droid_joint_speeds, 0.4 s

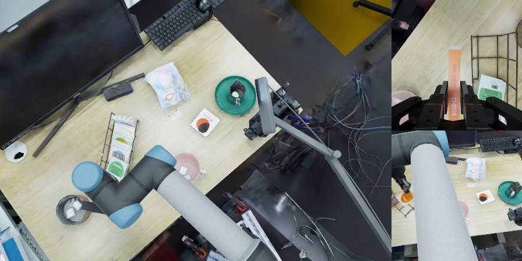R joints -180 -85 92 -90 -87 239, 493 147 275, -13 5 -99, 85 52 -8, 13. Camera 284 3 1372, 14 -17 -98, -74 -67 1

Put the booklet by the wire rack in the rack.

[0.34, 0.51, -0.27, -0.09, -0.19, 0.28, 1.00]
